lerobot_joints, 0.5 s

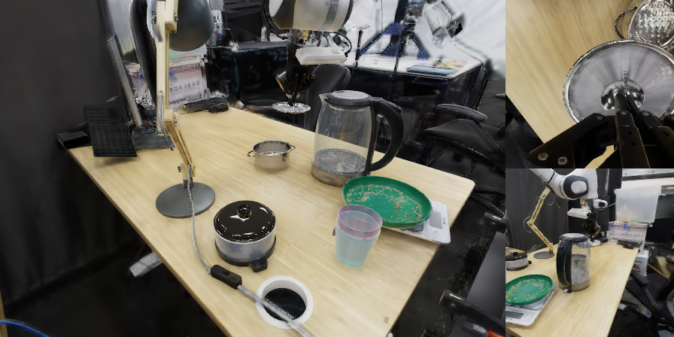R joints 23 48 -41 -87 41 132 -13, 749 -117 179, 21 -2 -98, 32 94 5, 4. Camera 209 526 406, 66 -58 -49, -67 -74 -2
{"j1.pos": 22.8, "j2.pos": 47.5, "j3.pos": -40.8, "j4.pos": -86.8, "j5.pos": 41.0, "j6.pos": 132.4, "j7.pos": -13.2, "grip.pos": 4}

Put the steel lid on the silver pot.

{"j1.pos": 30.6, "j2.pos": 56.2, "j3.pos": -44.9, "j4.pos": -81.0, "j5.pos": 39.3, "j6.pos": 132.4, "j7.pos": 13.5, "grip.pos": 0}
